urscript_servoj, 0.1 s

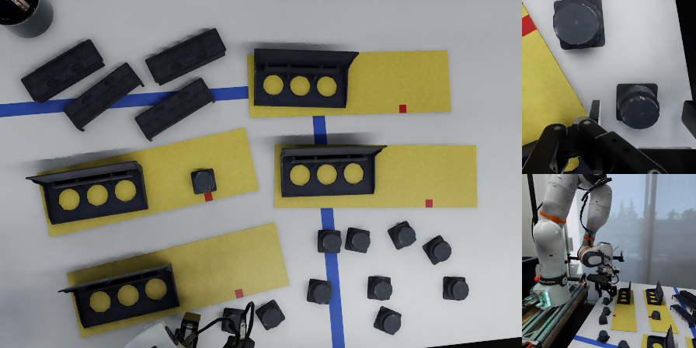R joints 40 23 0 -171 2 193 -33, 210 174 31, 0 -1 -100, -95 33 -1, 80. Camera 458 72 966, 5 -7 -100, -11 -99 6
servoj([0.6928, 0.4003, 0.0022, -2.9847, 0.0342, 3.3729, -0.5812])
rq_move(24)

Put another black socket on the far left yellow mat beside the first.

servoj([0.6690, 0.4274, 0.0142, -2.9621, 0.0130, 3.3743, -0.5903])
rq_move(139)
